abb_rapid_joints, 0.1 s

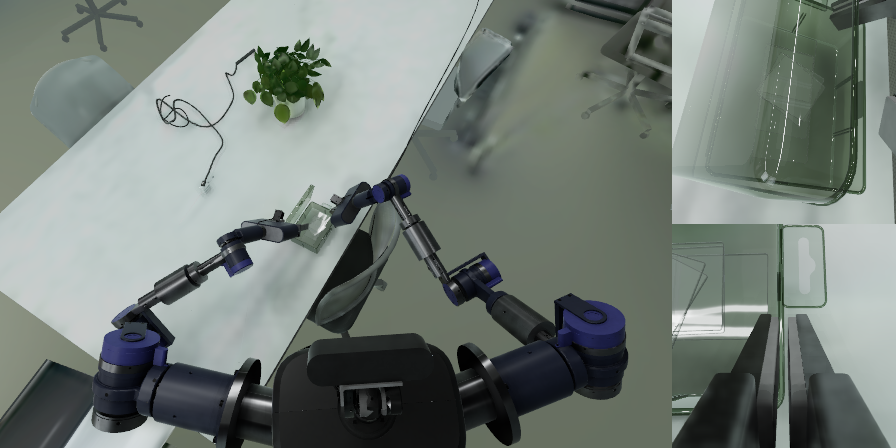R joints 141 -95 -99 -53 21 74 -32, 624 31 51, 32 45 -83, 84 -54 3, 3. L joints 58 62 -44 -107 -27 65 -51, 544 169 118, 50 -49 -72, -39 -86 32, 89. Camera -91 33 1286, 47 0 -88, -5 -100 -2
T_ROB_R: MoveAbsJ [141.4,-95.0,-98.6,-53.0,21.4,74.2,-31.6], vmax, fine, tool0;
T_ROB_R: g_MoveTo 3.2;
T_ROB_L: MoveAbsJ [57.9,62.2,-43.8,-107.1,-27.0,64.6,-51.2], vmax, fine, tool0;
T_ROB_L: g_MoveTo 89.5;

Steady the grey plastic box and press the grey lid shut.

T_ROB_R: g_MoveTo 0.0;
T_ROB_L: MoveAbsJ [57.7,62.2,-43.4,-107.1,-27.0,64.5,-50.5], vmax, fine, tool0;
T_ROB_L: g_MoveTo 89.6;
